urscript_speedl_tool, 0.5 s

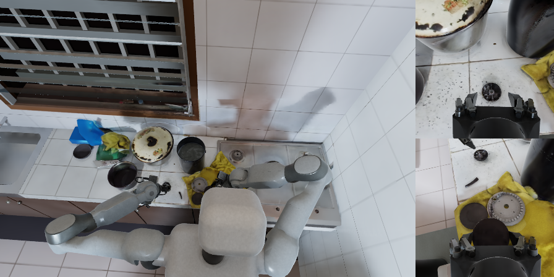R 10 1298 490, -47 88 10, 27 4 96, 74. L -262 1286 523, 8 87 49, 99 0 -15, 66. Camera 1351, 0 83 55, 100 0 0

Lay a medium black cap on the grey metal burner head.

speedl(in_tool([-0.010, 0.073, -0.032, 0.02, -0.03, -0.02]), a=5) # right
rq_move(161) # right
speedl(in_tool([-0.011, 0.054, -0.006, -0.05, 0.02, 0.09]), a=5) # left
rq_move(48) # left
